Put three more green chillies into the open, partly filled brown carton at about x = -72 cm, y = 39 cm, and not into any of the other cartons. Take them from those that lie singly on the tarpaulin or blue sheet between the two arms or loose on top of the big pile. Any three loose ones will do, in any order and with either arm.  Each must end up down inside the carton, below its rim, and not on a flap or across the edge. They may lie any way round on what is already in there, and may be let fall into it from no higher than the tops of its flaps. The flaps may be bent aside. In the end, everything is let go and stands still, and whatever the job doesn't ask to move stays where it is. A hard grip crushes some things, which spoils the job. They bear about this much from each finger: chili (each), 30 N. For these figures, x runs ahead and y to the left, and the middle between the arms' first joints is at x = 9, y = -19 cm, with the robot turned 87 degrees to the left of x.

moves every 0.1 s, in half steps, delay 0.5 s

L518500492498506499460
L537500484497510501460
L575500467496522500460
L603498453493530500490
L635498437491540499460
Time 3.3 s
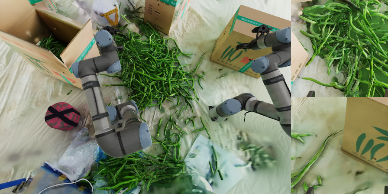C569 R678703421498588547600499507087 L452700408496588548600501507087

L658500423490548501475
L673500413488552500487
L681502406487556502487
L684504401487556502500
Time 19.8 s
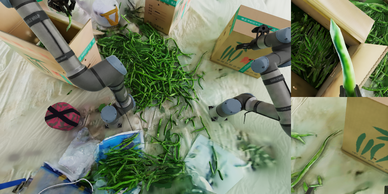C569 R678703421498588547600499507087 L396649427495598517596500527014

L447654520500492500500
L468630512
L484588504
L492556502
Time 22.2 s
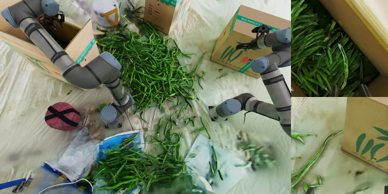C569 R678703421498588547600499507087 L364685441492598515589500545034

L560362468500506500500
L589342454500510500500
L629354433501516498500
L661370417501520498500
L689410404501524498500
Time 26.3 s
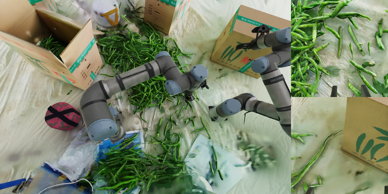C569 R678703421498588547600499507087 L570722333503600502548500412034

L622658437501530503500
L596630449501522503500
L576606461499518502500
L550570473500512500500
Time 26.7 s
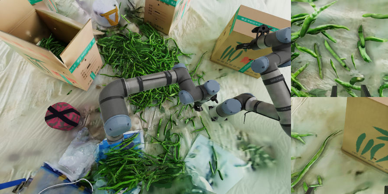C569 R678703421498588547600499507087 L591741323502600500530500405034

L531544483500508500500
L517524491
L508510493
L505504496
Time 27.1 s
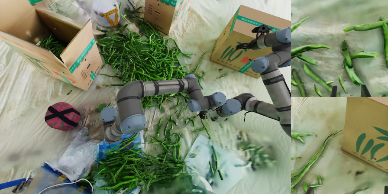C569 R678703421498588547600499507087 L606760315500600500518500402034

L502502497
hold
hold
hold
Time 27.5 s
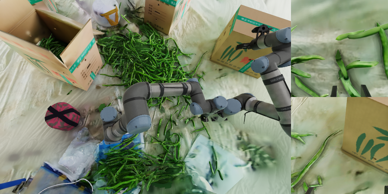C569 R678703421498588547600499507087 L610767313500600500514500401034

hold
hold
L506512485
L512524468
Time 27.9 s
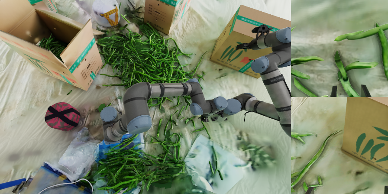C569 R678703421498588547600499507087 L611768312500600500513500401034

L526552434
L537574408
L542600391
L546616384
L539618400
L532614417
L521596443
L514578464
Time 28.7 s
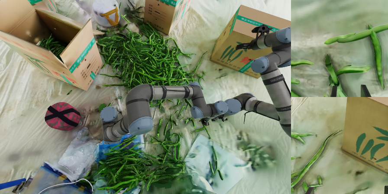C569 R678703421498588547600499507087 L614773306500600500513500401034

L507552481
L502534489
L500520496
L499510497
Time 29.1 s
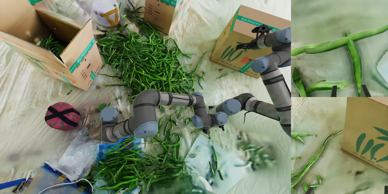C569 R678703421498588547600499507087 L618787293500600500513500401034

L498506499
hold
hold
hold
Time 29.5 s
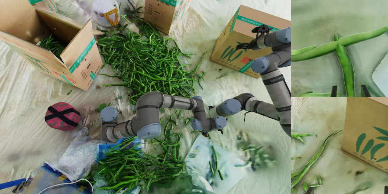C569 R678703421498588547600499507087 L620794290500600500513500401034

hold
hold
L504508500500496500500
L509516501500490500500
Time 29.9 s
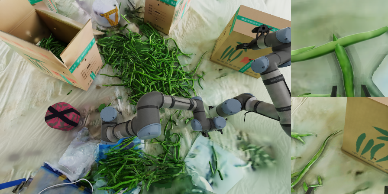C569 R678703421498588547600499507087 L620795290500600500513500401034

L512524500500488500500
L514528499500484500500
L512528500500488500500
L509526501500492500500
L506522501500496500494
L504518500500498500494
L504512500500498500490
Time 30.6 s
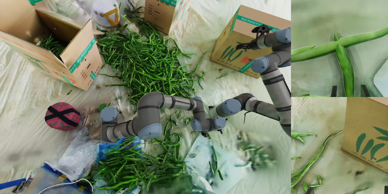C569 R678703421498588547600499507087 L620797290500600500516500401034

L504506500500498500490
L503502499500500500492
L503500499500500500493
L503500499500500500493
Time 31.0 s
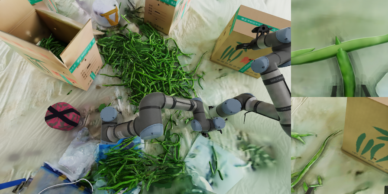C569 R678703421498588547600499507087 L621800290500600500520500402034

L502500501500500500494
hold
hold
hold
